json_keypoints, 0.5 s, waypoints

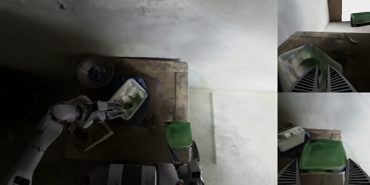R 316 -224 126, 90 18 -40, 18 -98 -3, 110. L 485 65 109, 32 -75 -58, -95 -28 -15, 21. Camera 39 -41 1318, 41 2 -91, 5 -100 0
{"right": {"points": [208.3, -245.3, 173.7, 304.5, -160.1, 127.6, 328.0, -288.1, 123.9]}, "left": {"points": [446.8, 154.4, 178.6, 465.3, 58.8, 105.5, 504.1, 70.3, 111.8]}}

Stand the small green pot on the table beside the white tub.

{"right": {"points": [208.4, -245.2, 173.8, 305.0, -162.5, 127.6, 327.6, -285.6, 124.1]}, "left": {"points": [462.4, 125.5, 147.6, 482.4, 29.8, 75.1, 520.3, 41.4, 81.4]}}
